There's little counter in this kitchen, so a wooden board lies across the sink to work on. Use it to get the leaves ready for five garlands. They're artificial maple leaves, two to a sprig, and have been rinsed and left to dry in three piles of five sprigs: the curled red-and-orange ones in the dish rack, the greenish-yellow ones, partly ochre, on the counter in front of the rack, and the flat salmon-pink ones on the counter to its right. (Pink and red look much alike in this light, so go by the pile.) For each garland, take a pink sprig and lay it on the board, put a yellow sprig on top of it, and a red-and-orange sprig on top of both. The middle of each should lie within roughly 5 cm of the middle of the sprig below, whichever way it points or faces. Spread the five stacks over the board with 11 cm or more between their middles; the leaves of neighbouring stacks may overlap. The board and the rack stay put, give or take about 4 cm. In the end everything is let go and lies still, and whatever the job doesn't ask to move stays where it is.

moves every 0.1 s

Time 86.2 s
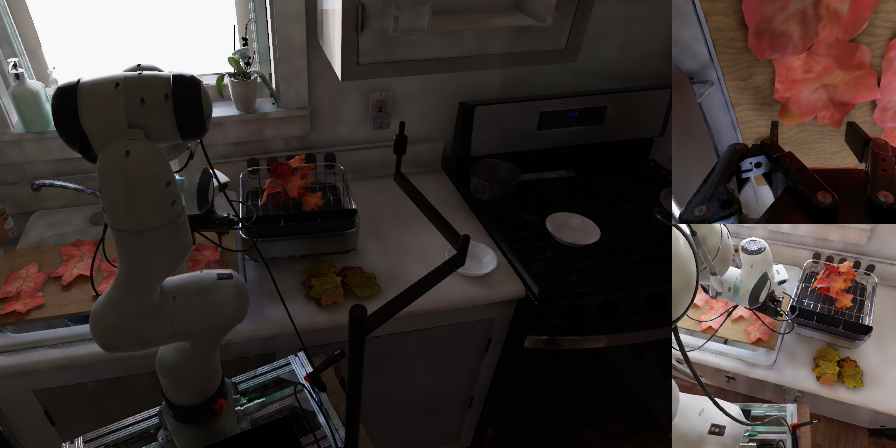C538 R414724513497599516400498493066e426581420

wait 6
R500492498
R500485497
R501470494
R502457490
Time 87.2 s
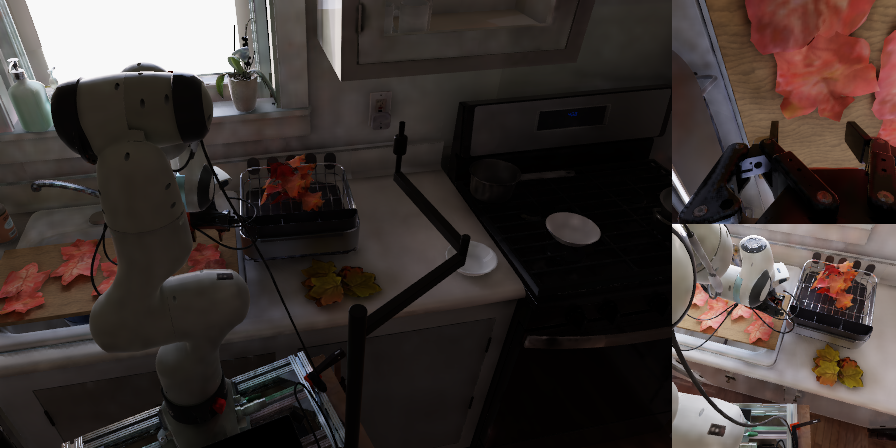C538 R414720514496598517400498493066e427580417

R509443483498499498511
R515434477498499496511
R526434471498499495509
R534438467499499494500
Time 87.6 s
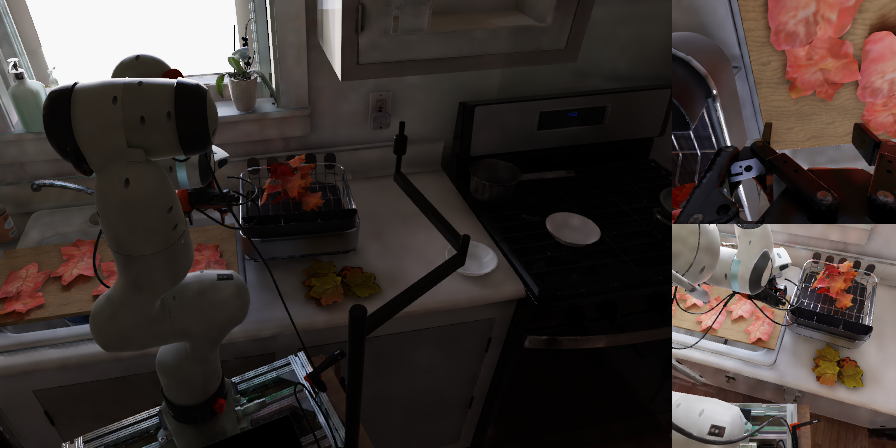C538 R418703511499599516400500492078e432577403

R545450463498498494500
R552460460498498494500
R560472459498497494500
R565480458498495495500
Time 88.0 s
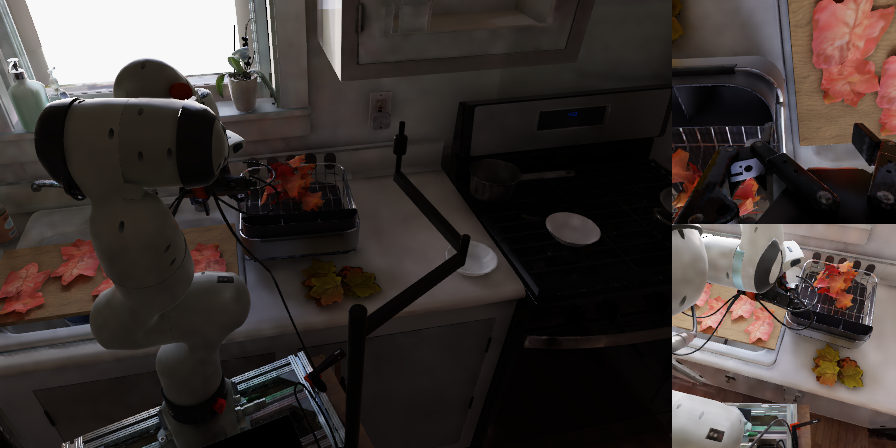C538 R431692504503599515400505492078e437576388

R570489459497494496500
R572495460497494497500
R574503462497494497500
R575509464497494497500
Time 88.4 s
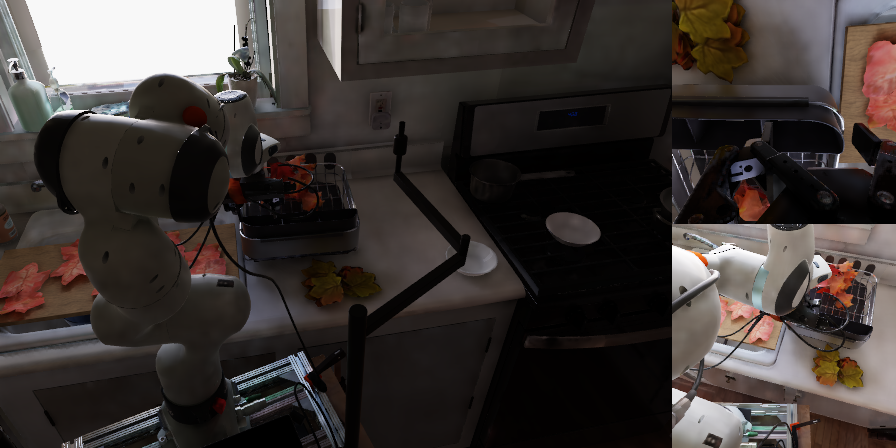C538 R457690494506599514401508489078e441578377

R576517465497494496500
R577522466498493496500
R577525469499493495500
R577528470500494495500
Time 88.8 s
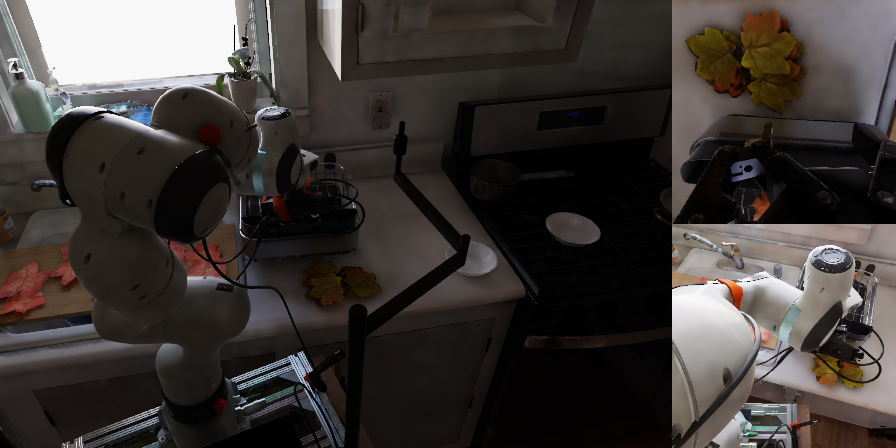C538 R481695484508599513402510485078e442579375

R568527475500495495500
R559525478500495496500
R544520485500496497500
R533515490499496497500e502497520
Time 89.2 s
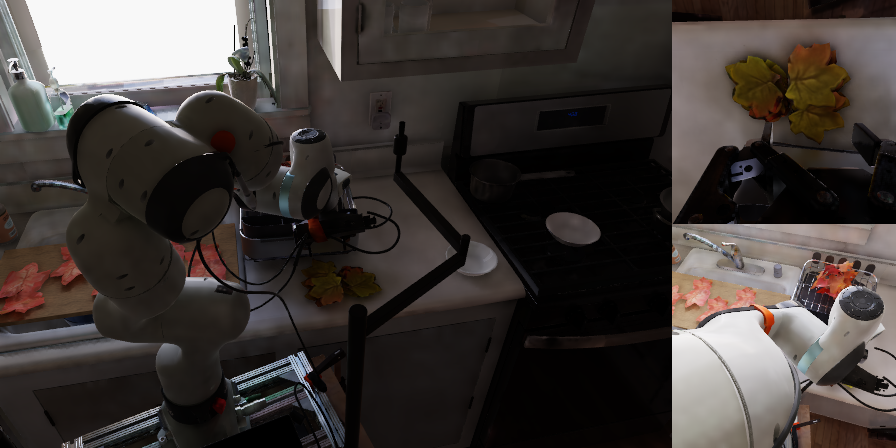C538 R497702477510598514402512484078e444578378

R520509495499497497500
R512505499499497498500
R507502501499497498500
R505501502
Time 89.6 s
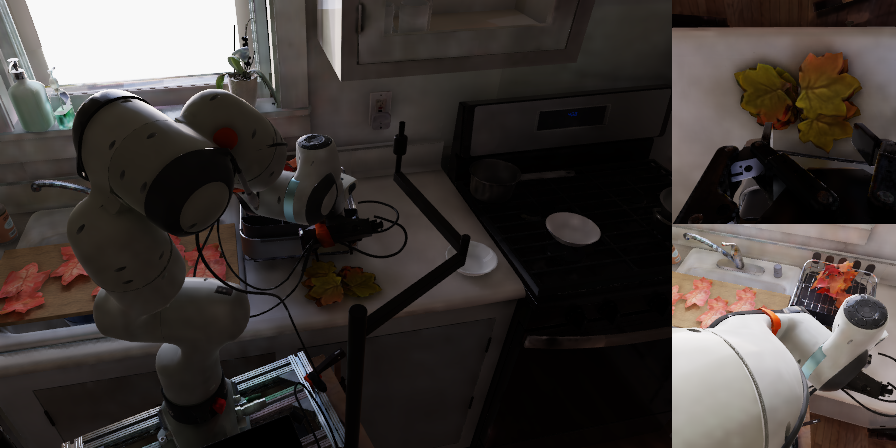C538 R500703476511598514402514483078e444578380

R504500502
R504500502
R503500501
R503501501
